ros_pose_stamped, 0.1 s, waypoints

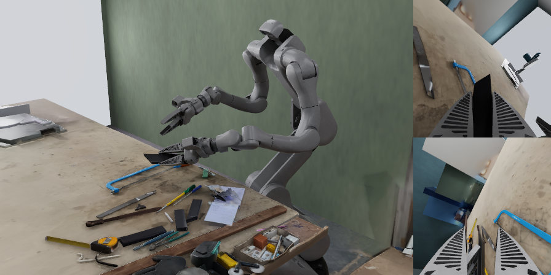R 533 -51 210, 85 44 -28, -3 -50 -87, 66. L 583 113 130, 75 -56 -34, -17 -67 72, 41. Camera 974 1751 835, -32 -88 -34, -94 34 0
right_pose: {position: {x: 0.5328, y: -0.0514, z: 0.2103}, orientation: {x: -0.757, y: 0.257, z: -0.417, w: 0.432}}
right_gripper: {position: 0.0658}
left_pose: {position: {x: 0.5833, y: 0.1131, z: 0.1298}, orientation: {x: 0.814, y: 0.096, z: 0.415, w: 0.395}}
left_gripper: {position: 0.0410}

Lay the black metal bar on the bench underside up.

right_pose: {position: {x: 0.5333, y: -0.0559, z: 0.2143}, orientation: {x: -0.760, y: 0.251, z: -0.421, w: 0.426}}
right_gripper: {position: 0.0674}
left_pose: {position: {x: 0.5675, y: 0.1135, z: 0.1148}, orientation: {x: 0.837, y: 0.036, z: 0.430, w: 0.337}}
left_gripper: {position: 0.0000}
